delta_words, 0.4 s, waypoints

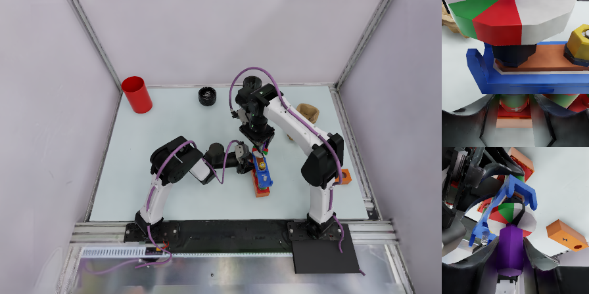R 138 777 453, 1 100 2, 76 -2 66, 26. L 131 900 457, 99 6 15, 14 2 -99, 36. Camera 969, -1 86 51, 100 2 0

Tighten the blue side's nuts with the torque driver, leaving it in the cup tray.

R left 1 down 1 tipnear 1 cw 22 tipleft 1 close 13 L right 0 tipaway 0 close 15
